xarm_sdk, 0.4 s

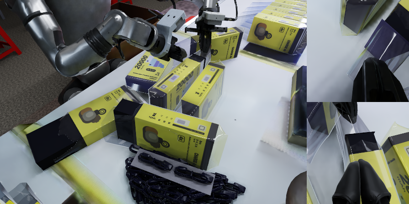R 299 86 124, 25 77 -59, 97 -20 15, 0. L 316 179 89, 37 -60 -71, -76 -64 14, 0. Camera 567 -354 446, -48 53 -70, 78 63 -5
right.set_servo_cartesian([298.7, 85.7, 124.5, 166.1, -52.4, 89.2])
right.set_gripper_position(0)
left.set_servo_cartesian([316.0, 179.4, 88.7, 168.4, -43.8, -41.7])
left.set_gripper_position(0)

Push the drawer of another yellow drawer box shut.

right.set_servo_cartesian([314.0, 72.0, 126.0, 166.4, -53.2, 88.1])
left.set_servo_cartesian([318.1, 165.5, 84.5, 168.8, -44.4, -43.9])
